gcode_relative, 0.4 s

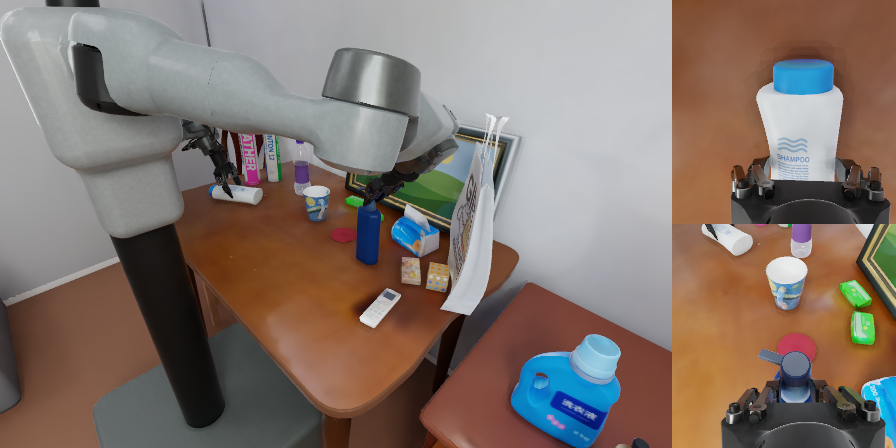R 502 -217 192, 10 61 -79, 99 -17 0, 33. L 392 401 34, 21 -29 -94, 82 57 1, 71. Camera -108 -781 614, 56 65 -51, 76 -65 0

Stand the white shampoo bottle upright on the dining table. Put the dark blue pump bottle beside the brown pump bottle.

T1 G91 G1 X-0.7 Y-0.1 Z21.0 A0.0 B0.0 C0.0 S0.0
T2 G91 G1 X-0.7 Y-0.3 Z22.3 A0.0 B0.0 C0.0 S31.2
